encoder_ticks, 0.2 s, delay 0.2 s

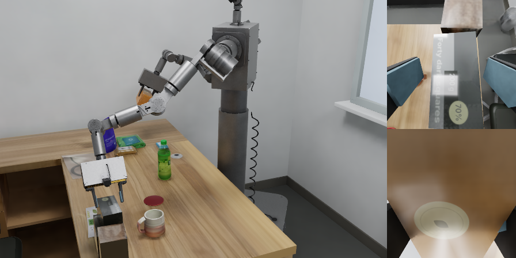R joints 147 -111 57 55 11 -84 -77, 574 -123 276, 43 22 -88, -78 -41 -48, 57. L joints -127 -57 84 -28 12 80 -104, 271 880 181, -37 43 -82, 77 64 -1, 82. Torso joints 108. Base. Camera -386 1978 908, 28 -90 -34, -95 -30 0
3718,782,2697,2668,2172,1098,1175,57,609,1405,3001,1733,2180,2957,860,82,108,0,0,2048

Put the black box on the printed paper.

3718,782,2697,2668,2172,1098,1175,51,548,1405,3102,1911,2132,2833,806,82,108,0,0,2048
